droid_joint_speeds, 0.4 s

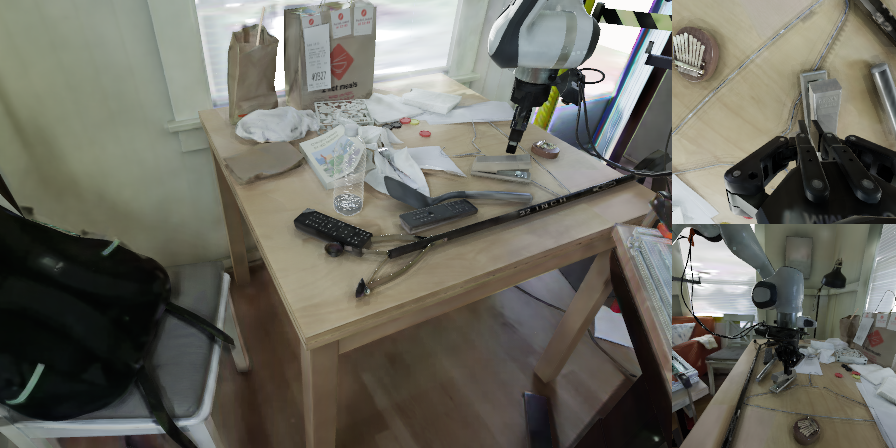R joints -31 37 -28 -119 33 150 -71, 279 -507 72, -1 -2 -100, 18 98 -3, 12. Camera 476 466 557, 18 -75 -63, -97 -25 2

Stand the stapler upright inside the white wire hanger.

[0.03, -0.06, 0.00, -0.03, 0.00, -0.04, -0.19, 0.30]
